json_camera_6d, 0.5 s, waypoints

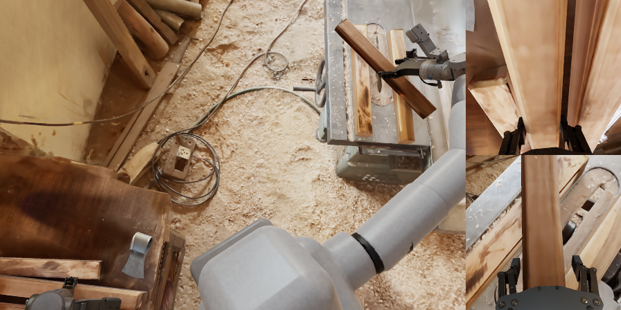R 542 -301 1077, -34 -27 90, 81 -57 14, 71. L -440 376 846, -30 27 91, -13 94 -32, 45. Camera 1003, 0 -32 -95
{"right": {"position": [0.542, -0.301, 1.077], "rotation": [-0.475, -0.776, -0.414, 0.811, -0.569, 0.136], "gripper": 0.071}, "left": {"position": [-0.440, 0.376, 0.846], "rotation": [0.944, 0.218, 0.247, -0.132, 0.938, -0.321], "gripper": 0.045}}

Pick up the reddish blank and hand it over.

{"right": {"position": [0.541, -0.323, 1.018], "rotation": [-0.469, -0.777, -0.420, 0.813, -0.566, 0.139], "gripper": 0.072}, "left": {"position": [-0.432, 0.338, 0.767], "rotation": [0.940, 0.219, 0.262, -0.130, 0.939, -0.317], "gripper": 0.000}}
